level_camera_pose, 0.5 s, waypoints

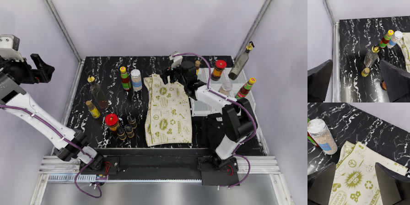R 62 742 639, -56 27 78, 81 0 58, 73. L -425 476 440, 9 30 95, 100 -1 -9, 86. Camera 951, -1 86 51, 100 1 0
R516686410444527578581500558073 L394619360509530595600499491086

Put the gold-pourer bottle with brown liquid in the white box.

R495681402432518571572501569084
